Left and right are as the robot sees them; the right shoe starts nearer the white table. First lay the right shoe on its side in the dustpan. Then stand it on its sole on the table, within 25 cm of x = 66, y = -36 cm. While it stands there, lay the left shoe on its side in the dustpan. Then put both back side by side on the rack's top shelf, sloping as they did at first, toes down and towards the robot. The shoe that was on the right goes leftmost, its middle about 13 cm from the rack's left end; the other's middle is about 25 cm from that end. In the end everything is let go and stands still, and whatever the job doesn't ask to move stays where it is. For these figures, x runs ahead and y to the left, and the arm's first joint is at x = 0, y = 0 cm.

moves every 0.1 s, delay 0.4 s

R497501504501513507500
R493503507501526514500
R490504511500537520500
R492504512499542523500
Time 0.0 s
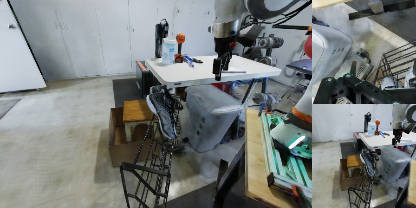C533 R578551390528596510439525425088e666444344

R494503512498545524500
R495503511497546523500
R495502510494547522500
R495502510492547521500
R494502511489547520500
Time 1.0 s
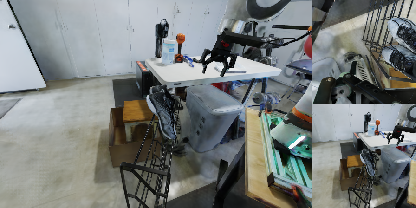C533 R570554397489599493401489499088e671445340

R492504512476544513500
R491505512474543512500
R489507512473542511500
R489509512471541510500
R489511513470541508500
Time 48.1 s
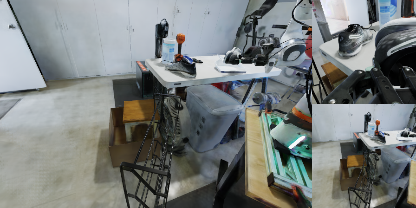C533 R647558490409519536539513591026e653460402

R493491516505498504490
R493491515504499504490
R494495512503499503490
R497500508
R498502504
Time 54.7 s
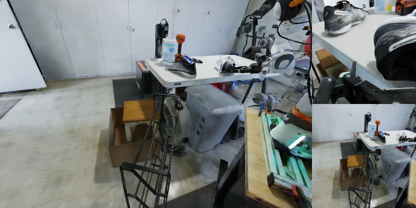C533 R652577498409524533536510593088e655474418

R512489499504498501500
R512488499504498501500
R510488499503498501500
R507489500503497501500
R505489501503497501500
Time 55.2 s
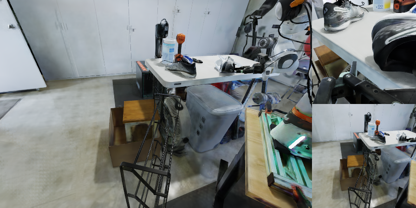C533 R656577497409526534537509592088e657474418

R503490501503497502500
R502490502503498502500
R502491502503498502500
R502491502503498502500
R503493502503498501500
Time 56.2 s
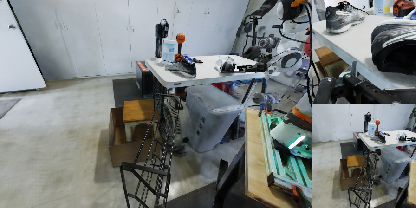C533 R659573497409524533536507593088e658474417

R500504500
hold
hold
hold
hold
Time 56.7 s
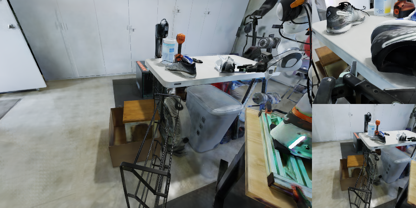C533 R659573497408523533535506593088e658474418

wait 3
R491499502497498499500
R484499504495496499500
R480499506493495498500
R483500505493496498500
R486503505495498498500
R490506505496500498500
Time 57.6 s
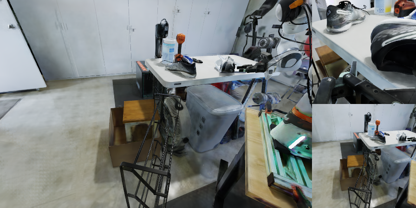C533 R659574497408524532534507594088e658475418

R492507505496501498500
R492508506497502498500
R491509506497502498500
R490509507497502499500
R491509507497503499500
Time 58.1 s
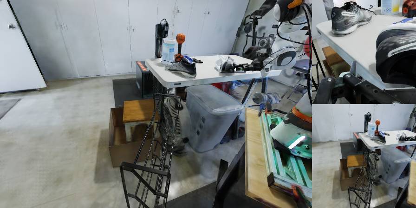C533 R653573498407525526529509595088e655475418

R494508507497503499500
R496506508498503499500
R498505508498504499460
R499505508498504499460
R499505508498504499460
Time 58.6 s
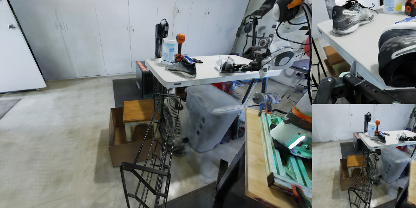C533 R650574498406526524528510596088e654475418

R499504508498504499460
R498502507498503500460
R498500505499502500460
R499499503500502500460
R500498501500501500465
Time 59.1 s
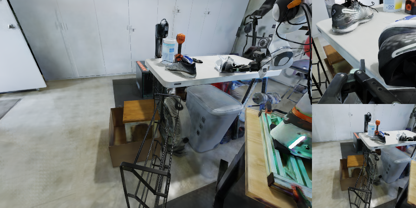C533 R650575498407527525528511595060e654475418

R500497500500500501469
R500497500501500501471
R500497500501500501471
R500497500501500501472
R500497500
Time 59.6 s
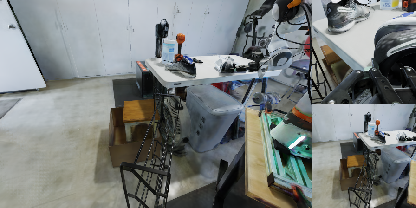C533 R649576500408528526531512594029e654475418

R500497500
R500497500
R500497500
R500497500
R500497500
R500497500
R500497500
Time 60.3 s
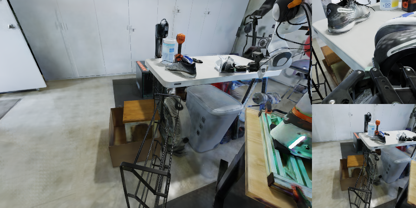C533 R649576500407527526531512594027e654475418

R500498499
R500498499
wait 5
R493486491
R486472483
R474459469
R465452457
R457446450496500498490
R451442447492501500490
R446435448486501502490
R444430449482502504490
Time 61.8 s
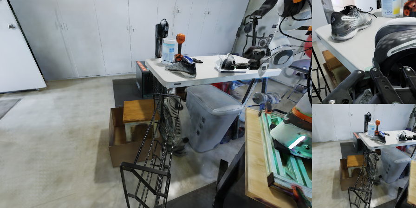C533 R646569497407525527530511595027e654469412

R444427451479502505490
R444425452478502505490
R444426452478502506490
R443429451478502505490
R442437448477502505490
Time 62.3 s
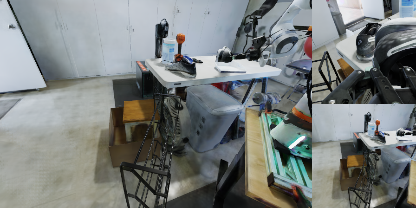C533 R626549482406527523529522593027e657451385

R441445446475502504490
R440455442474502503490
R439463440473502503490
R439472438472502503490
R438478438472503503490
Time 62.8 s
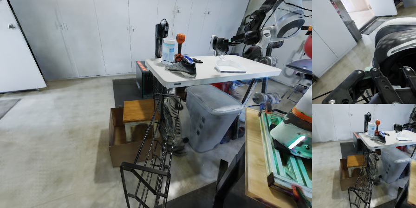C533 R603523466404525516527548583027e674445354

R437485437471503503490
R436489437471503503490
R437495436470503503490
R437499436470503503490
R438507435470503502490
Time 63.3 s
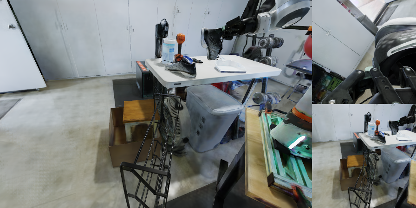C533 R578511442404525508524573564027e683449336

R439513435470502501490
R442523435470502500490
R443531437470501500490
R445543440470501499490
R447552442471501498490
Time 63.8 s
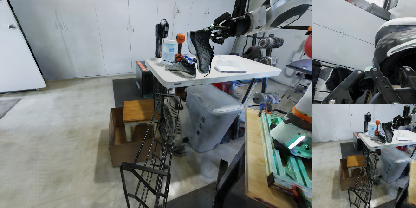C533 R556510419403523501522589539027e686451332

R448560444472500497490
R449564445473500497490
R447564449475499498490
R445565454477500498490
R442565468482500499490
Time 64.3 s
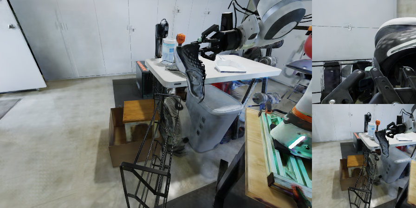C533 R537523390402521494521598504027e680448339

R441567479486501499490
R441567494491501500490
R443567503494502500490
R445566509496502500490
R447566512497502500490
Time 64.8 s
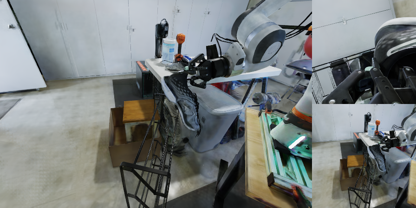C533 R525546371403521487524595479027e658444350

R458549512497502500490
R469534511
R479519509
R485508507
R489503506
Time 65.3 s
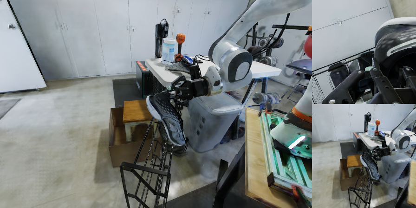C533 R512564369403521486524593474027e632449362

R491503505
R492504504
R494506501
R496506499
R498504498
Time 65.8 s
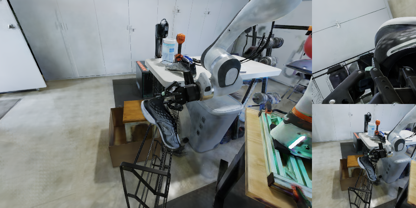C533 R506572371403522487525593472027e623453367

R500501498
hold
R501497500
R501497500
R502497500
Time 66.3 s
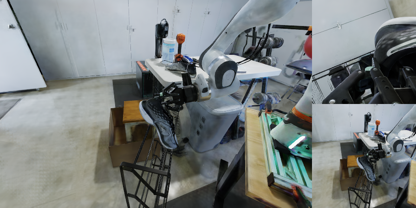C533 R504573372403521488524593471027e621455368

R502497500
R502497500
R502497500
R502497500
R502498500
R502498500
R502499500
R503500500
R503501499
R503501499
R502501500
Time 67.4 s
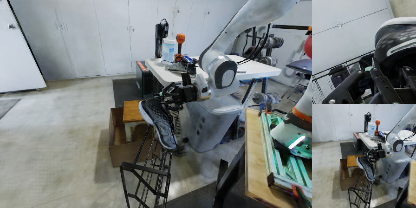C533 R504573372403521488523593471026e621455367

hold
hold
hold
hold
R497509501
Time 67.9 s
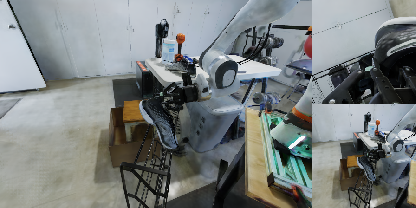C533 R504573371403521488524593471026e621454367

R496515501
R495518501499501500490
R493522502
R491523502
R489522502
R488520503
R487518503
R487518503
R487518503
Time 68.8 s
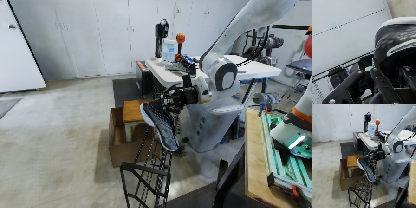C533 R505576371403522488524592470026e620456368

R488516503
R489514503500500502540
R490511502500500502540e487512512
R491509502500500502540
R491508502500500502540
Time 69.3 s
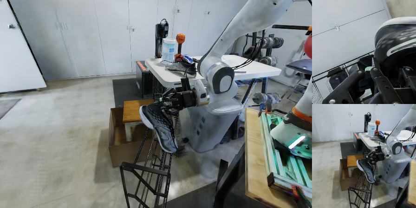C533 R504580372403522488524592470026e616458370

R493511500500500500540
R497515498500500499534
R500518497500500498525
R504520497500500497516
R503512499500500498506
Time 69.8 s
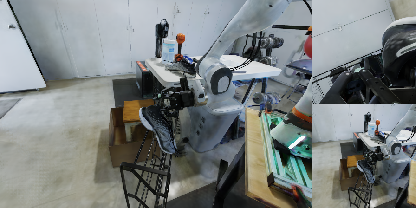C533 R502579373402519489522593470058e615459371

R498498501
R495488503
R495486502
R498489501
R502492500
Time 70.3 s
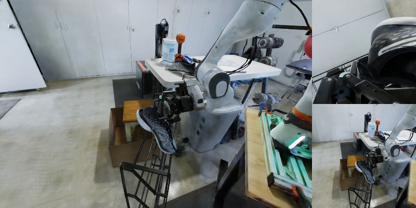C533 R502586372403522488524592470088e611462373

R503495499
R504497499
R505499499
R505501499
R504501499
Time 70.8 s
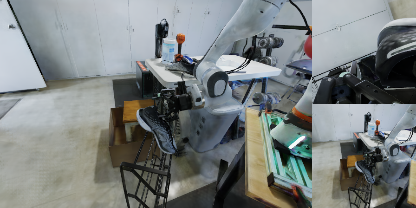C533 R500584373403520489522593471088e612462374

R502501499
hold
hold
hold
hold
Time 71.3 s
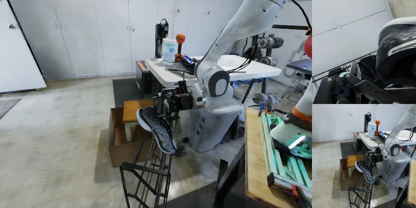C533 R501583372403520488522593471088e612461373

R511498503
R523496506
R540492509
R552488512
R559480520505497499500
R561474527510494497500
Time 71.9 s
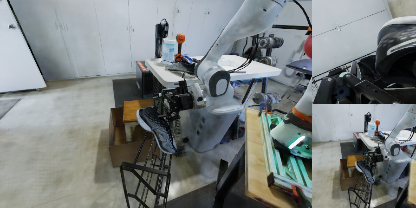C533 R502583372403521489523592470088e614461373

R548469541519490493500
R535468551527487488500
R523467557531483485500
R516468559533481484500
R512471561533479483500
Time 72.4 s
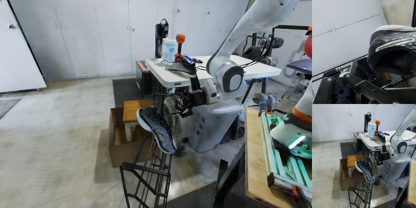C533 R519582379404527489529593476088e623454371

R511476562532477483500
R511480562530475483500
R512483563528474482500
R514485563527473482500
R515486562525471482500
